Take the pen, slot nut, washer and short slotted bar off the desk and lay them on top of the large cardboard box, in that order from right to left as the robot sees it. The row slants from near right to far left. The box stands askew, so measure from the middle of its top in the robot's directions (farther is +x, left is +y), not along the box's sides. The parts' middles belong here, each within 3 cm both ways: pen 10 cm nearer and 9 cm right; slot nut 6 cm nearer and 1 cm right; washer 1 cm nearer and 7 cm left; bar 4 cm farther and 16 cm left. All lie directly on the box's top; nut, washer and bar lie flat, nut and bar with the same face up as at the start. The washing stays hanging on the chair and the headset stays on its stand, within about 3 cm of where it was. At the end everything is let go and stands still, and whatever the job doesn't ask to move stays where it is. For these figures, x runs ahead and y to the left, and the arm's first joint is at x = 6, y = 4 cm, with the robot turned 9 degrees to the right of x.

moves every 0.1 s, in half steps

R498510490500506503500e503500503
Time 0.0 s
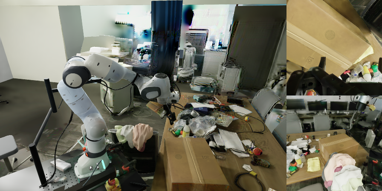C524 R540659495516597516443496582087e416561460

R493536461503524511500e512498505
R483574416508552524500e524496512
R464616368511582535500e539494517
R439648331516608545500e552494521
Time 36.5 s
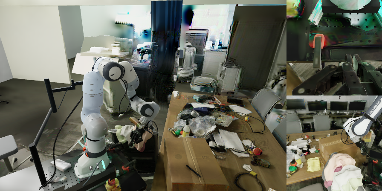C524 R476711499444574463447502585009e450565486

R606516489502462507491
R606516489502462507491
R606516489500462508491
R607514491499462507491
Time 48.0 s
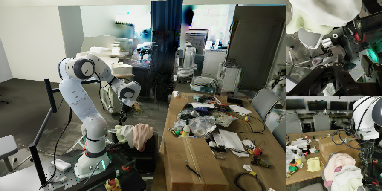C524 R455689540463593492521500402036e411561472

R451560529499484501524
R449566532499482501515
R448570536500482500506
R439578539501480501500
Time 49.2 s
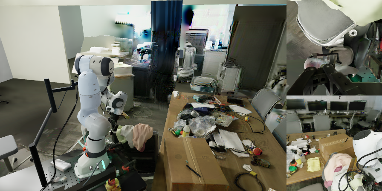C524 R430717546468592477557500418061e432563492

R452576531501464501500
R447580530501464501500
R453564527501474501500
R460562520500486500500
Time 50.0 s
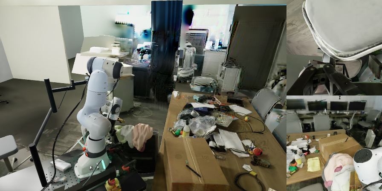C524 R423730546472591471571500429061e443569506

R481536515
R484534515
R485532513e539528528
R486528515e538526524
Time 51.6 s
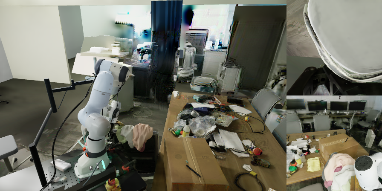C524 R420738547471592472570500429061e452576513

hold
hold
hold
R501498499
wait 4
R501498499
R501498499
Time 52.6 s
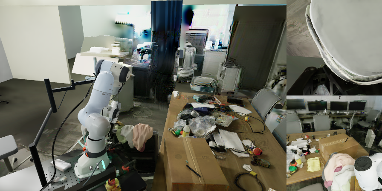C524 R420738547471592472570500429061e452576513

R501498499501500499460
R501498499501500499460
R504498496499500499460
R501500493500500500460
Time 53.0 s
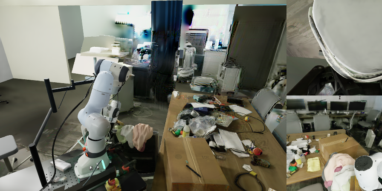C524 R420738548472592473570500429042e452576513

R498502493499500501460
R500502494499500501460
R503492497499500501460
R508480500
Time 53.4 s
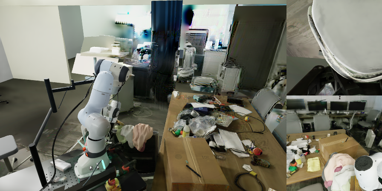C524 R420738548472592473570500429041e452575512

R526466486500504500490
R547452473500508500490e489460432
R565442457499510499490e476448415
R576436448500512497490
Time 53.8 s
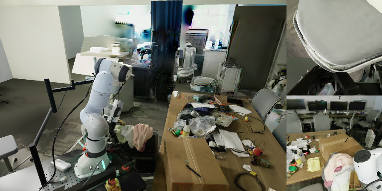C524 R425733545469592475566501425041e452572506

R570428448499522499490
R561420453497532497490
R550412461498538496490
R546406469497542494490
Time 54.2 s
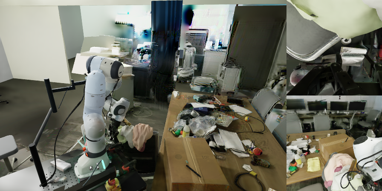C524 R433724540463591481549502413041e442565495

R562394481498540493490
R577382490500538492490
R591368500501532493490
R592356507504528496490
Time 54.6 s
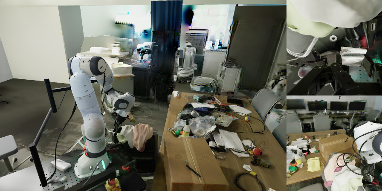C524 R444710537463592486530498405041e420561485

R586348517507524496490
R579342521507522496490e407510441
R550382519506512497490e440508455
R522424515503506500490
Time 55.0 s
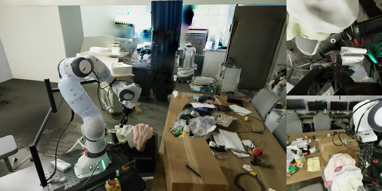C524 R457692538465593493519500402041e407562478

R496460513
R485478510
R486482512
R488482510
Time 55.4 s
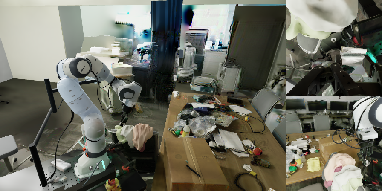C524 R457690539464593493519500402041e406562477

R492482512
R497486509
R500492506
hold
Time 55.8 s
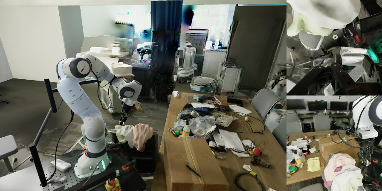C524 R456688540463593493519500402041e406562477

hold
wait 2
R530502498500510500490
R559502498500522500490
R586502498500532500490
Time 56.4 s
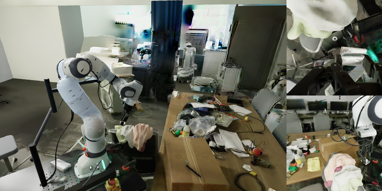C524 R460687539464593494514499401041e407562477

R602506502501536501490
R611510505503538503490e596488521
R612514509503538503490e604488518
R612516512503538503490
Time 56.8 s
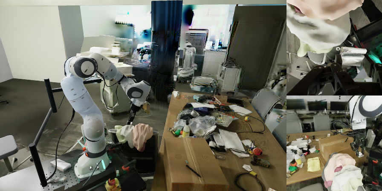C524 R474686538463593502495500400041e415561479

R611518513503538503490
R609518512501538501490
R611520510501536501490
R612520509501536501490
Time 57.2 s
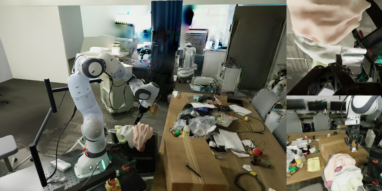C524 R489687538463592509476500403041e427560480

R614522510501536501490
R585522508503526500490
R584528510503526500490
R589532510501528499490
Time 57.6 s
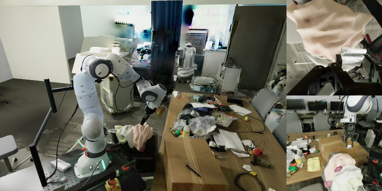C524 R501688538464592515462500408041e436561481

R601536509501534499490
R584532507501526499490
R585540505501526501490
R589546507500528500490
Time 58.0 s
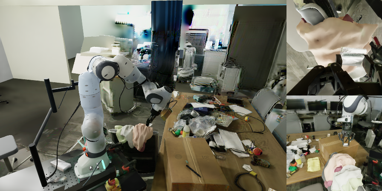C524 R511690538466592519451500413041e444562481

R599552508501530499490
R582546508501524499490
R582552508503524500490
R587556507501526499490
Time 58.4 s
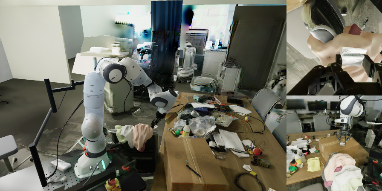C524 R523696538469592523438499421041e455566482

R594562508501528499490
R578554507501522499490
R581556507503522500490
R587560507503524497490
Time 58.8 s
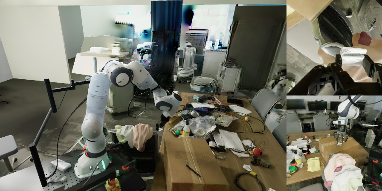C524 R533702538471592527430499429041e464570482

R595564507503528497490
R577554506503524497490
R578556507503524500490
R584558510504526498490
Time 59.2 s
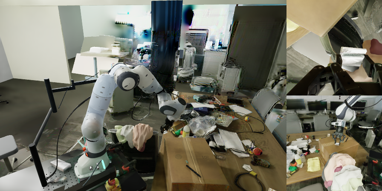C524 R542708538474592529423498436041e471575482

R594562511504530498490
R578554510504524498490
R578558510504524498490
R582562511504526498490
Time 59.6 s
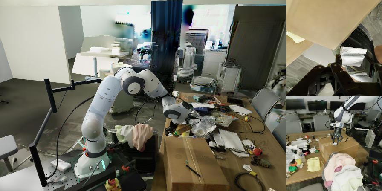C524 R552715537477592531416498446041e479581483

R592566512504528498490
R575558513506524497490
R573566513506518497490
R571576514506514497490
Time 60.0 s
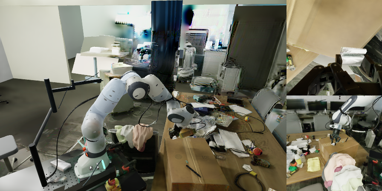C524 R563722537481592534411498455041e487589483

R574584514503512497490
R564574513503510497490
R546570513503508497490
R532564513503504497490
